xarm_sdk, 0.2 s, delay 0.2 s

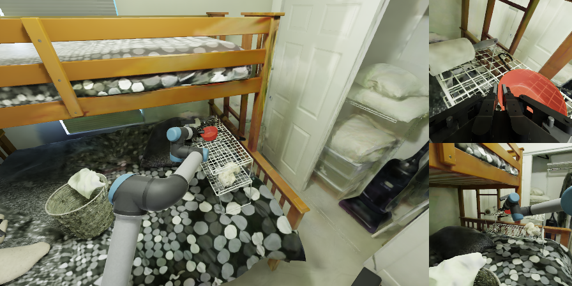R 876 349 405, 90 -4 -44, 11 -94 31, 7. Camera 29 -232 1075, 70 40 -60, 49 -87 0
arm.set_servo_cartesian([876.1, 349.1, 405.0, 144.5, -57.2, 37.7])
arm.set_gripper_position(74)

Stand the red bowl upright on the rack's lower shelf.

arm.set_servo_cartesian([867.7, 354.2, 407.4, 144.6, -57.4, 38.0])
arm.set_gripper_position(0)
